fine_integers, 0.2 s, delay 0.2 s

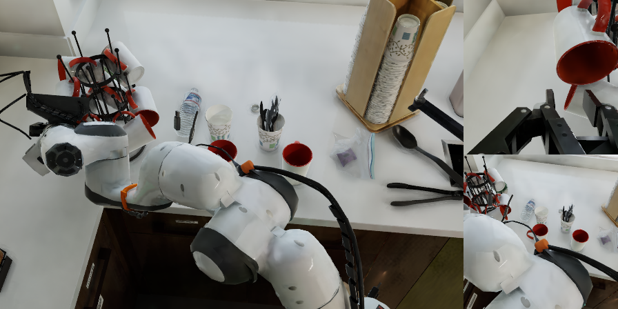R 883 -36 286, 75 -34 -57, -59 -74 -33, 37. Camera 19 321 1245, 37 -47 -80, -78 -62 0
88303,-3565,28598,25295,-11397,14610,3657

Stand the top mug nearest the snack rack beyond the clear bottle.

92790,-6111,26635,25583,-11234,14465,3741
